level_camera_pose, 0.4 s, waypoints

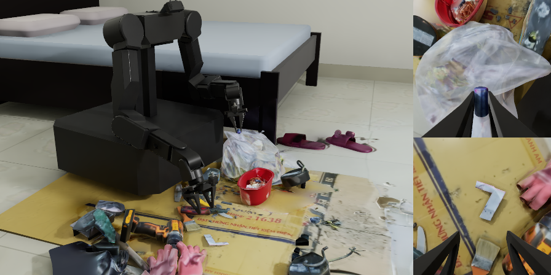R -5 792 1448, 32 89 -33, -72 0 -69, 59. L 143 684 1973, 14 92 -36, -98 17 5, 17. Camera 898, 0 34 94, 100 0 0
R499698612532589467428500431059 L536671743514592464402517505017

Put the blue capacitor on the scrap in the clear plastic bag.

R499698612532589467428500431060 L537669747515592463402519506011
